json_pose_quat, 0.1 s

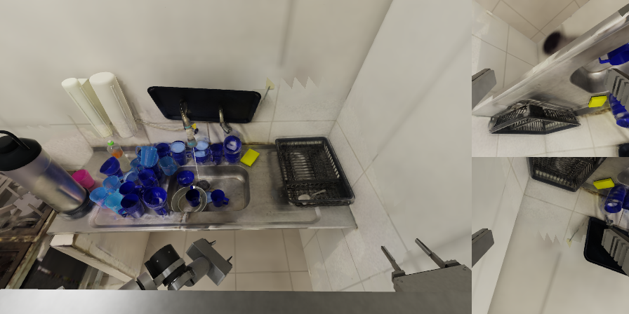R 256 -436 557, 93 1 -36, -13 95 -30, 78. L 331 51 274, 51 -30 -80, 63 77 12, 78. Base. Camera 81 -2 1109, 66 0 -75, 1 -100 0
{"right": {"position": [0.256, -0.436, 0.557], "rotation": [0.557, -0.139, 0.814, -0.088], "gripper": 0.078}, "left": {"position": [0.331, 0.051, 0.274], "rotation": [0.309, 0.338, 0.887, -0.051], "gripper": 0.078}, "base": [0.000, 0.000, 0.000]}

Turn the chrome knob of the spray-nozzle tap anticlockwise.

{"right": {"rotation": [0.558, -0.139, 0.814, -0.088], "gripper": 0.077}, "left": {"rotation": [0.309, 0.338, 0.887, -0.050]}, "base": [0.010, 0.003, 0.001]}
